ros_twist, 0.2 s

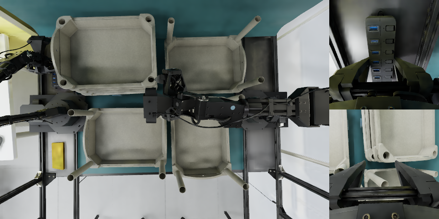R 69 13 311, 34 53 -78, 92 -2 39, 58. L 213 522 11, 0 1 -100, 0 -100 -1, 47. Camera -14 5 857, 3 -3 -100, -2 -100 3

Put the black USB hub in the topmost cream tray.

right_twist: {linear: {x: 0.000, y: 0.000, z: 0.000}, angular: {x: 0.00, y: 0.00, z: 0.00}}
right_gripper: {position: 0.058}
left_twist: {linear: {x: -0.002, y: -0.001, z: 0.042}, angular: {x: 0.00, y: 0.01, z: 0.00}}
left_gripper: {position: 0.003}
